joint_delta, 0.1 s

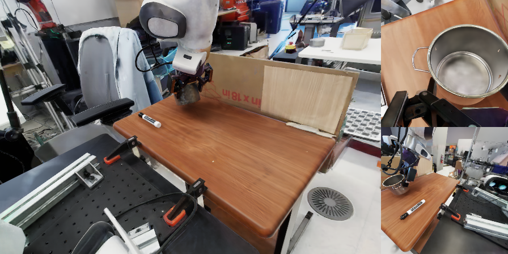R joints 52 42 -44 -116 83 131 59, 595 173 64, 15 45 -88, 95 -31 1, 84. Camera 168 -351 356, 53 66 -54, 73 -67 -11

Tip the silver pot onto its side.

R551512464548294484579461
